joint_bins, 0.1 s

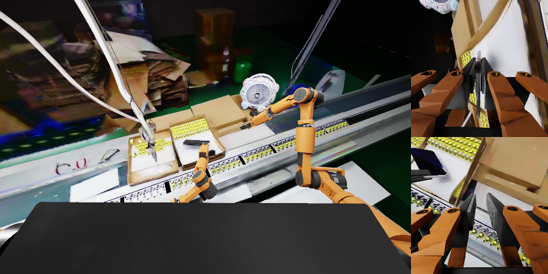R joints 142 -82 -90 -77 31 108 -40, 584 -220 339, 32 38 -87, 76 -65 0, 18. L joints -81 -116 146 -88 62 64 35, 519 -12 246, 82 -11 -57, -57 -2 -82, 7. Torso joints 22. Base. Camera 55 -2 921, 61 0 -79, 0 -100 1

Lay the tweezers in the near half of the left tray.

128 128 128 128 128 128 128 65 122 133 132 131 124 131 122 0 128 128 128 128
